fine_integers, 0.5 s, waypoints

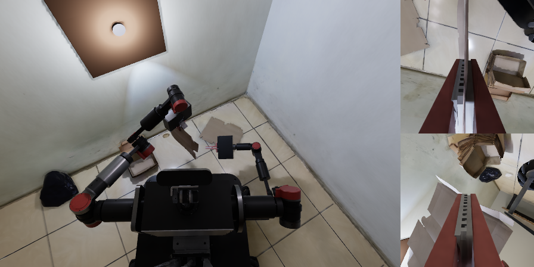R 417 -94 296, 10 97 -24, -89 -2 -45, 0. L 417 57 545, -1 0 -100, -68 74 1, 1. Camera -129 -40 1490, 48 -1 -88, -2 -100 0
41719,-9444,29589,-15437,10536,6928,0,41716,5742,54493,11410,-29200,-124,82

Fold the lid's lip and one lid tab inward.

41734,-7429,29149,-15518,11965,8368,0,41977,5798,54680,8761,-30184,-66,0
